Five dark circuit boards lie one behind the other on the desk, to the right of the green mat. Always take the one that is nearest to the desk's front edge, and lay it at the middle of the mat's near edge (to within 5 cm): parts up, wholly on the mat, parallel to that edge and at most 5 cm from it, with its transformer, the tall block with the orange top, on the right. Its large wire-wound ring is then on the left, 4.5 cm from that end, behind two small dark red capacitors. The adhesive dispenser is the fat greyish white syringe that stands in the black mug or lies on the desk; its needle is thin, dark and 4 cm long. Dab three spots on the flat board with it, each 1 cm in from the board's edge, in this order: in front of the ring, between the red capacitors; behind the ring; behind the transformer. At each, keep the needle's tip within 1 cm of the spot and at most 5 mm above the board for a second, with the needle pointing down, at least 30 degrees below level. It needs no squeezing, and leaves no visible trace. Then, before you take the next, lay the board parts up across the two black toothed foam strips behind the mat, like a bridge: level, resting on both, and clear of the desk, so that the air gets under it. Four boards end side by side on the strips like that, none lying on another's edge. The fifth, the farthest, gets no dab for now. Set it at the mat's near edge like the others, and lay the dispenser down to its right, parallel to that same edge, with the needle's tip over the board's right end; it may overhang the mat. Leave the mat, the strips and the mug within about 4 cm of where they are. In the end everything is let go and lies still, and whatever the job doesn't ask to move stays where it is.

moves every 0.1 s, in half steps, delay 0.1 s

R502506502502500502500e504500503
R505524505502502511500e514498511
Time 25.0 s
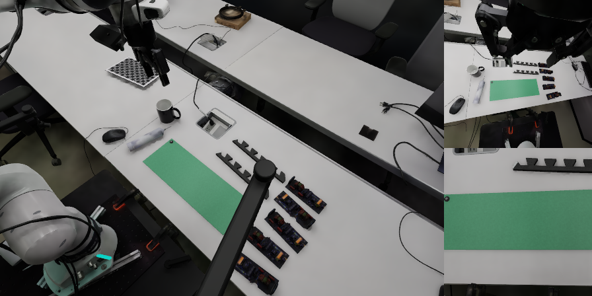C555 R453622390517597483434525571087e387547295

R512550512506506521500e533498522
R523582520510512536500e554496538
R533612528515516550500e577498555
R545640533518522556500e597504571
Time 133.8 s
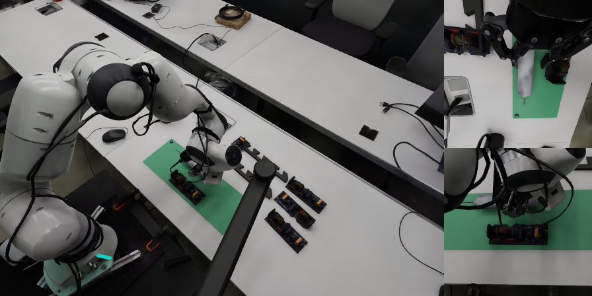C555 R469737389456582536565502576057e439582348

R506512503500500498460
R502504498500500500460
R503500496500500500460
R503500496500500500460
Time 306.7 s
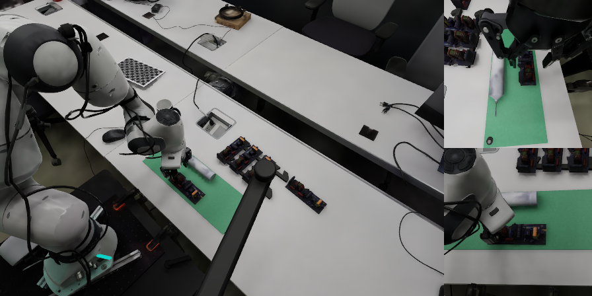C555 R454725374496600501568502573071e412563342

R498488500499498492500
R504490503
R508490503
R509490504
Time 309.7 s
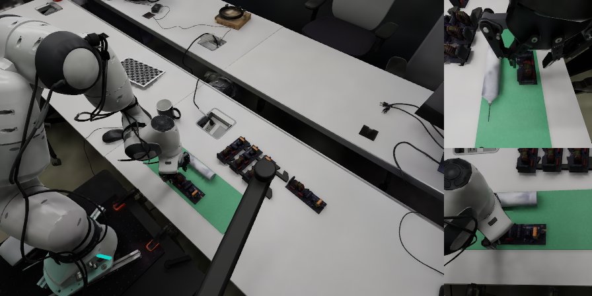C555 R453733373500600500568500573071e417568347

R508524503
R508522503
R508520503
R506518503498498500460
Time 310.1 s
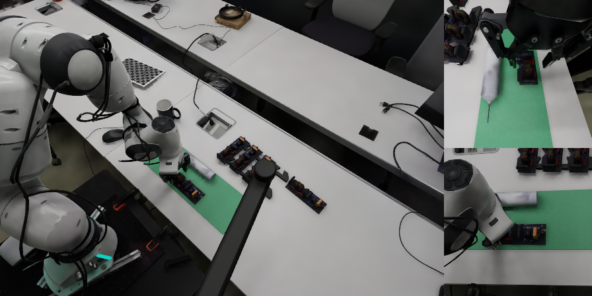C555 R453734373500600500568500573071e418569348

R506516503498498500460
R504514503498498500460
R502508500498498500460
R500502500500498500460
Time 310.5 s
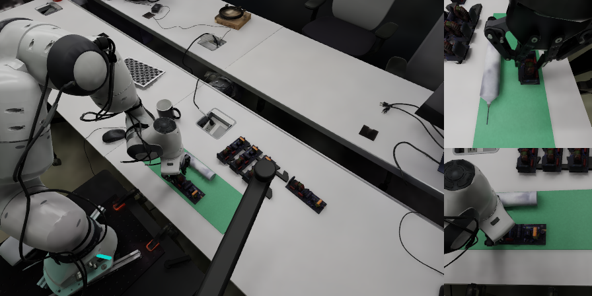C555 R454736374500600500568500573042e419570349

R500498500500500500463
R500494500500500500473
R500494502500500500477
R500494500500500500477
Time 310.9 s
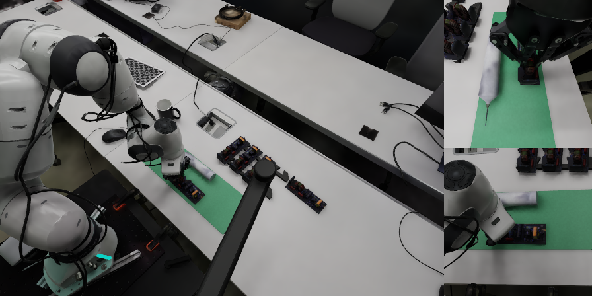C555 R454737374500600499567500574023e419571350

R498494500500500500477
R498494500
R498494500
R498496500
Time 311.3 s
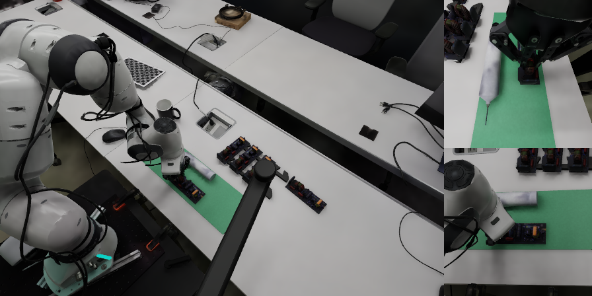C555 R454737374501600499567500574023e419571350

R498496500
R498496500
R498496500
R498496500
R498496500
R496496499
R496496499
R496496499
R496498497
R496498497
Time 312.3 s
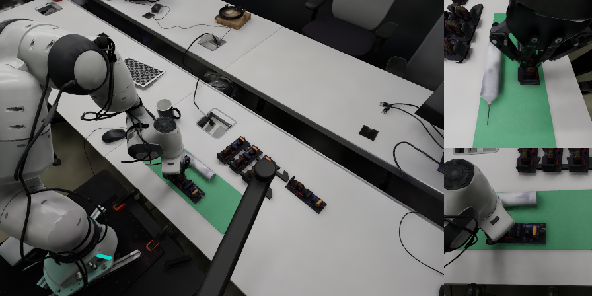C555 R454736374501600500568500574023e419571350

R497500495
hold
hold
hold
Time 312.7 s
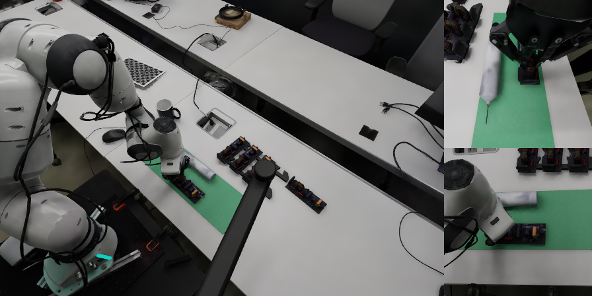C555 R454736374500600499567500574023e418570350

hold
R502472502500494500490
R502444502500486500490
R510412500500474500490
R512388500502466500490
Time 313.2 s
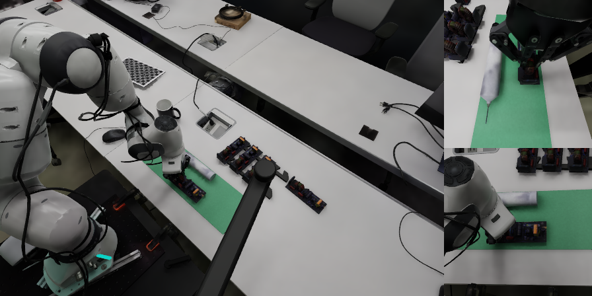C555 R455733373500600498564501577023e417568348

R531396498504460501490
R550414495504458501490
R544446494504466501490
R563472491502466500490
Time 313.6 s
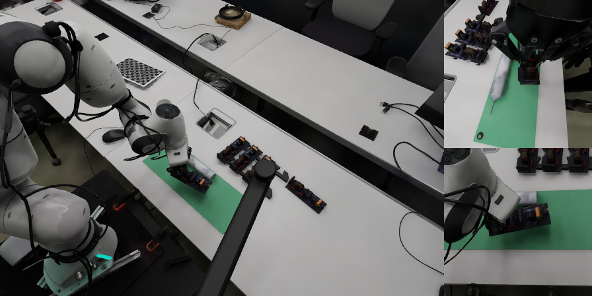C555 R460719373500600499549501587023e412559338

R574490493500462500490
R588498496500460500490
R606500499500458498490
R617504503500458498490
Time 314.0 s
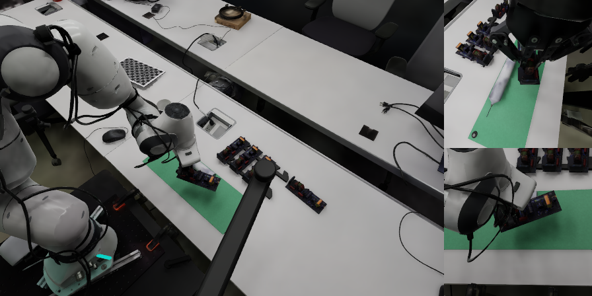C555 R468716371500600500534500594023e414558334

R615510505498458498490
R617516507498458500490
R614520509498456500490
R612522510498456500490
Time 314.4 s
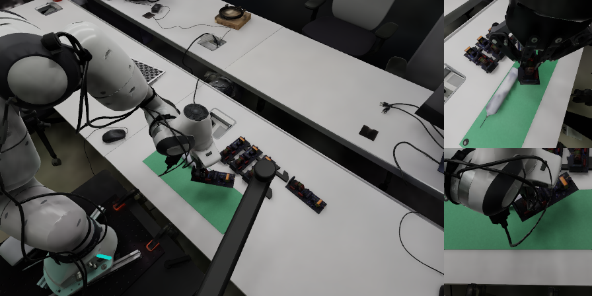C555 R482714368500600501516499599023e420559333

R614522509498456500490
R614522509498456500490
R608522510498458500490
R610522510498458500490
